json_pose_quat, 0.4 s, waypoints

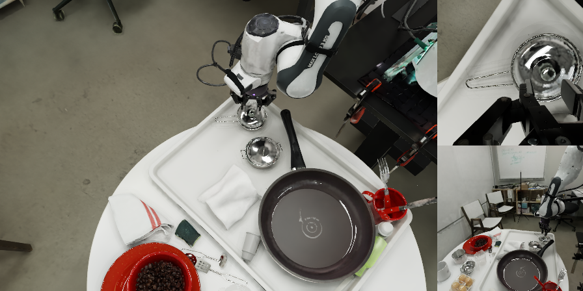R 403 -343 86, 0 -1 -100, -66 75 -1, 37. Camera 890 32 1025, -31 -33 -89, -73 69 0
{"arm": {"position": [0.403, -0.343, 0.086], "rotation": [0.003, 0.353, -0.936, 0.005], "gripper": 0.037}}

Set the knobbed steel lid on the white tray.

{"arm": {"position": [0.396, -0.341, 0.079], "rotation": [-0.001, 0.362, -0.932, 0.001]}}
